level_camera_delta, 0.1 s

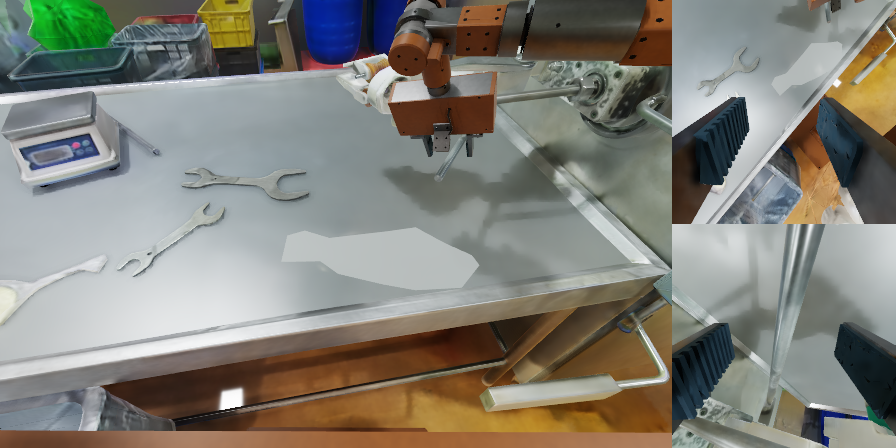R 222 355 537, 40 87 28, -88 27 39, 66. L -166 5 325, 28 90 32, 75 0 -66, 46. Base. Camera 567, 0 73 68, 100 0 0

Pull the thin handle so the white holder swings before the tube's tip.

R504508503500500500494 L500500500500500500501 B500500500
